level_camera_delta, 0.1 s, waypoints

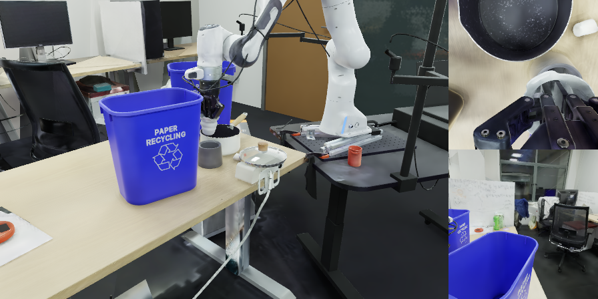R -56 443 1279, -2 100 1, 71 2 -70, 13. Camera 593, 0 40 92, 100 1 0

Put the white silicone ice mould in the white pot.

R517491507499498498537
